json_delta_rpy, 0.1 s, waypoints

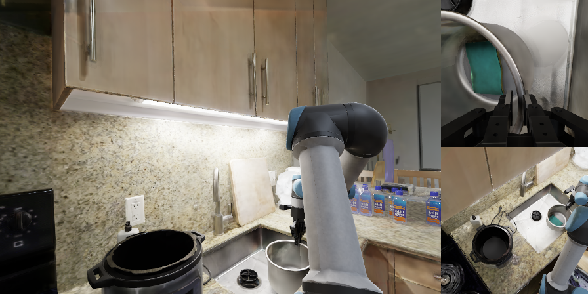R 445 -478 164, 0 16 -99, 0 -99 -16, 10. Camera 40 396 599, 72 -70 0, -70 -72 -2

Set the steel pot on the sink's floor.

{"arm": {"position": {"x": -2.6, "y": -15.6, "z": -15.9}, "rotation": {"roll": -0.8, "pitch": 0.3, "yaw": 0.0}, "grip": 0.37}}
